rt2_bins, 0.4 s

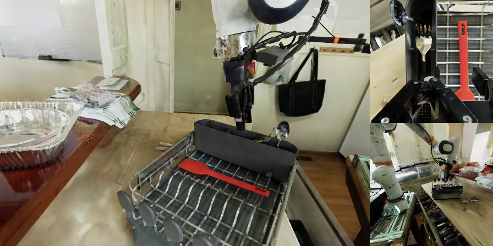R 459 79 216, -26 3 -96, 16 99 -2, 44. Camera 408 603 456, 35 -83 -44, -91 -40 4

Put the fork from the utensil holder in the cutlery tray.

0 104 110 134 134 148 126 122
